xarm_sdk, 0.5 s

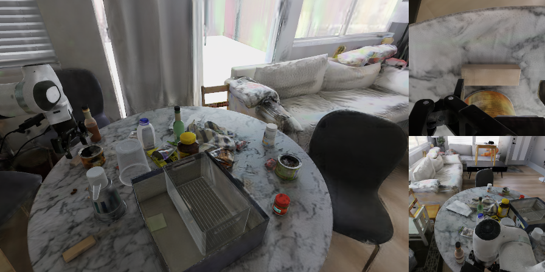R 477 276 37, 2 -7 -100, 91 41 -2, 88. Camera 222 -515 583, 68 46 -57, 57 -82 1
arm.set_servo_cartesian([477.2, 275.7, 37.2, -179.1, 4.2, 114.0])
arm.set_gripper_position(849)

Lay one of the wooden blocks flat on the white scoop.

arm.set_servo_cartesian([465.9, 273.5, 21.0, -179.7, -0.4, 114.9])
arm.set_gripper_position(846)
